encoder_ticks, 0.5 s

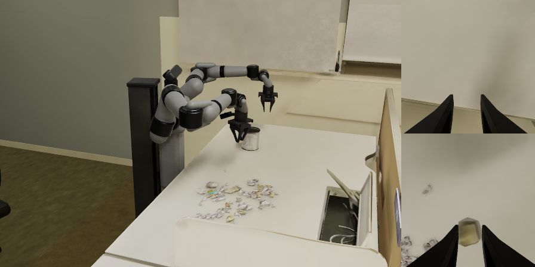R joints -73 61 -56 -144 -3 21 -92, 342 -44 129, -3 1 -100, 62 78 -1, 24. L joints -41 89 -19 -107 2 7 -94, 470 419 130, 0 -1 -100, -100 0 0, 28. Torso joints 517. Base. Camera 400 -1878 823, -12 93 -34, 99 13 0
1218,2739,1410,414,2019,2282,997,24,1582,3057,1827,825,2071,2125,984,28,517,0,0,2048

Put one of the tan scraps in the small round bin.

1080,2338,1322,688,2028,2453,1007,18,1582,3057,1827,825,2071,2125,984,28,517,0,0,2048
